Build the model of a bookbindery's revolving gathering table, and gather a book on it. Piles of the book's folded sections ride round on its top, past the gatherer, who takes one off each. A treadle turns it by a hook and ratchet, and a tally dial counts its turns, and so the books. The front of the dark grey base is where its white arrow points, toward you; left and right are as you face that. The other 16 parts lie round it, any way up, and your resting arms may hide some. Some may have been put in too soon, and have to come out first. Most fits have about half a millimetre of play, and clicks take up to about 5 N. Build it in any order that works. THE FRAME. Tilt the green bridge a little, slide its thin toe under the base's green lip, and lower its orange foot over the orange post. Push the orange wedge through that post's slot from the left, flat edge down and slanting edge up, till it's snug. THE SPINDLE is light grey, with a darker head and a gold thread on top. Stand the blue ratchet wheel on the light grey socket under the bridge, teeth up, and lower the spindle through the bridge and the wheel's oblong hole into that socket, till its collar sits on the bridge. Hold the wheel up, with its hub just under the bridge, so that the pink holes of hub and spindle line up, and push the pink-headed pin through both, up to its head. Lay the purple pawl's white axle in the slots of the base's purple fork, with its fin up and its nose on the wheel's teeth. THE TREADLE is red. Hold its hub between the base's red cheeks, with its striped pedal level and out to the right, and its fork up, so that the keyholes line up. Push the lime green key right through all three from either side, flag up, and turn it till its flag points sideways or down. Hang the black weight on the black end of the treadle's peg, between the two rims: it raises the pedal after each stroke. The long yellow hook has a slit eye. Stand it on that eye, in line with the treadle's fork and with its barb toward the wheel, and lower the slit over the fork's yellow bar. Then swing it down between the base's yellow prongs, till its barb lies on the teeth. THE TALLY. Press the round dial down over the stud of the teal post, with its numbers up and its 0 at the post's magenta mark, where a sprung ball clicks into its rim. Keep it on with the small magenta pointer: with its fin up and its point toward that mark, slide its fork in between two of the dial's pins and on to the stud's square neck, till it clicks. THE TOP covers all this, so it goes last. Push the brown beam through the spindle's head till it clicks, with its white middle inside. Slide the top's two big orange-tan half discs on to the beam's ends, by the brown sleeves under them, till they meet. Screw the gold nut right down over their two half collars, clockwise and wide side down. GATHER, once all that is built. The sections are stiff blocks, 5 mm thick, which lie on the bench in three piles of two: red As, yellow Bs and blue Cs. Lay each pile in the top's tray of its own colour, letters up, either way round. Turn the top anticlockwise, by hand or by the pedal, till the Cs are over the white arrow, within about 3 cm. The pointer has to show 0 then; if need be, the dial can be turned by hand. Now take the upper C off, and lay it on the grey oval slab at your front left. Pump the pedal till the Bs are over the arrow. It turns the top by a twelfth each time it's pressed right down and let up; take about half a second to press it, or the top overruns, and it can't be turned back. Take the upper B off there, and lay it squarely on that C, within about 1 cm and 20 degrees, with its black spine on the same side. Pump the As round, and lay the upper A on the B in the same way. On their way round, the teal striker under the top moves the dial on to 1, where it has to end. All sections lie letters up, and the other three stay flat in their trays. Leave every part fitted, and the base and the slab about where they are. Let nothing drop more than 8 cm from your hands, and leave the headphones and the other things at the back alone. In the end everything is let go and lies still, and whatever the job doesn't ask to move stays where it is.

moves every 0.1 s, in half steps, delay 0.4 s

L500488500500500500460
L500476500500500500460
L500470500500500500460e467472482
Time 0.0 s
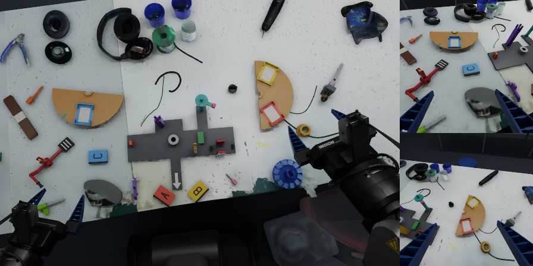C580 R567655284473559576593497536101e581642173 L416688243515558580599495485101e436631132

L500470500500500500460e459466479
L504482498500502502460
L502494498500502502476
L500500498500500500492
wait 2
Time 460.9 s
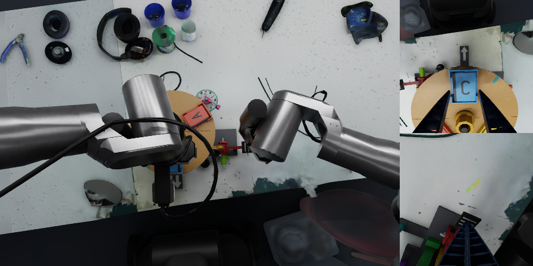C580 R540700275498600500552501415000e594608244 L487676264501599485400500497047e433576252

L500510498
L500510498
L500510498
L500506498
hold
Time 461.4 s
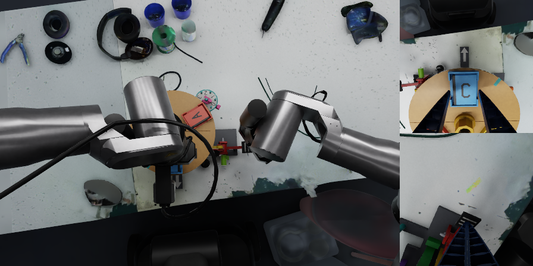C580 R540700275498600500552501415000e594608244 L487677264501599484400500496047e433577252

hold
hold
L500502500500500500486
L500500500500500500486
L500500500500500500492
L500500500500500500494
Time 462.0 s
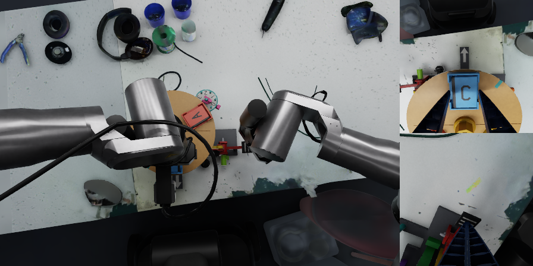C580 R540700275498600500552501415000e594608244 L487679264501599484400500496047e434578252

L500500500500500500494
L500500500500500500494
L500500500500500500504
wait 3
L500488500
L500476500
L500480500
L500478498
L498472498
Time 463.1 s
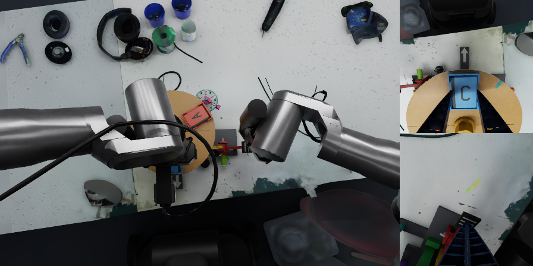C580 R540700275498600500552501415000e594608244 L487679264501599484400500496039e433578252

L500478500
L500492500
hold
hold
hold
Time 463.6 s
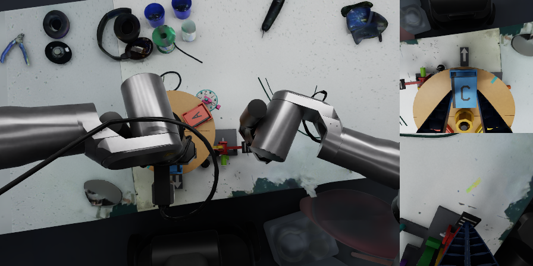C580 R540700275498600500552501415000e594608244 L487673264501599484400500496039e432575252

L496500498500504500500e496500500
L482504495502518498500e482502497
L465508491504534498500e466506494
L451514486504548498500e453510491
L441516482506558498500e443512486
L435516477506566496500e433514481
L438512475508570497500e430514475
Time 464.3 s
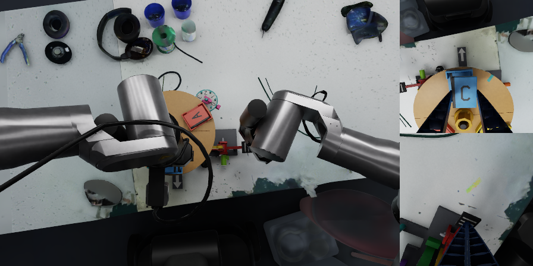C580 R540700275498600500552501415000e594608244 L484673263500599486400501506039e429575251

L442510474508568497500e432514471
L450508470508566499500e438512469
L456504473508560499500e444510470
L468502476508552499500e452508470
L475500482506538498500e466506477
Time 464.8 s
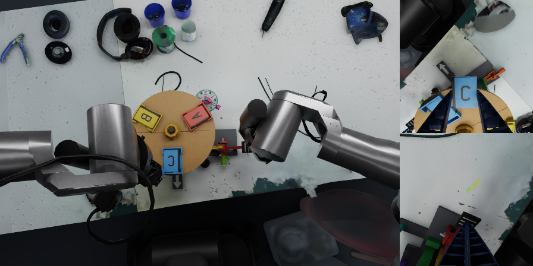C580 R540700275498600500552501415000e594608244 L469677259496600494421500561039e415578246

L487500487504522500500e479502484
L494500496502508500500e492500493
hold
hold
hold
